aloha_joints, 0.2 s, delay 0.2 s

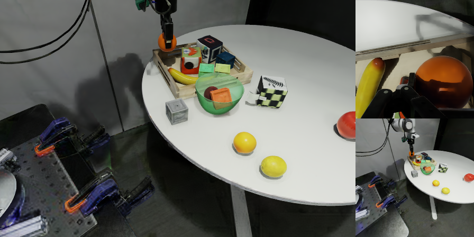R joints 36 49 -20 -86 20 131 41, 662 237 111, -2 -1 -100, 52 85 -2, 72. Camera 158 -384 511, 47 52 -71, 74 -67 1
[0.631, 0.852, -0.354, -1.507, 0.349, 2.291, 0.712, 0.82]

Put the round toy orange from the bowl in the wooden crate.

[0.624, 0.880, -0.350, -1.489, 0.363, 2.319, 0.721, 0.37]
